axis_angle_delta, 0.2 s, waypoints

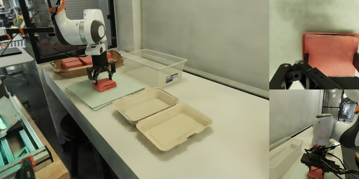R 454 57 30, 2 0 -100, 100 -9 2, 77. Camera 25 -689 409, 58 68 -45, 75 -66 -5

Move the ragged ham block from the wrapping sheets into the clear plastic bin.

position: -0.2 -0.3 3.6; rotation: -0.15 0.98 -0.10 1.6; gripper: 3.7
